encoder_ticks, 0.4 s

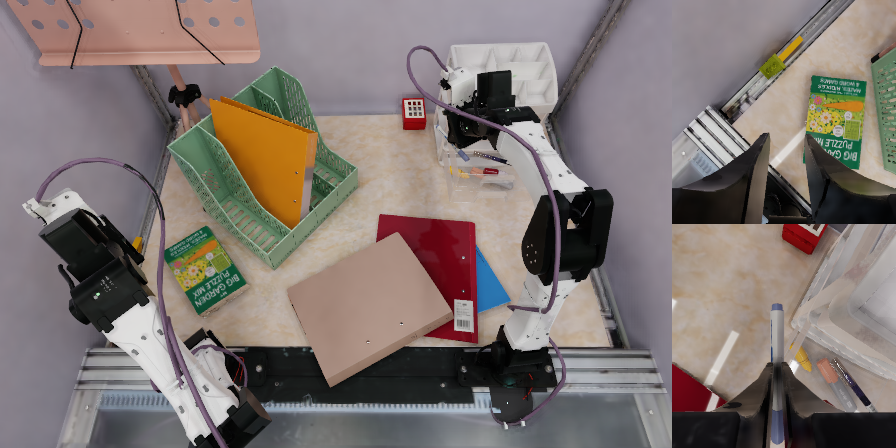R joints 6 108 95 -31 -13 -18, 497 -222 188, 67 31 -67, 47 -88 7, 9. L joints 43 41 67 -61 -2 -1, 139 440 288, 58 57 -58, 70 -71 0, 30. Camera -169 13 937, 50 4 -87, 1 -100 -4
2121,3274,3132,1690,1899,1838,9,2535,2517,2807,1352,2030,2034,30

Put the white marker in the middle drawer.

2014,3258,3157,1575,1749,1653,0,2535,2517,2807,1352,2030,2034,30
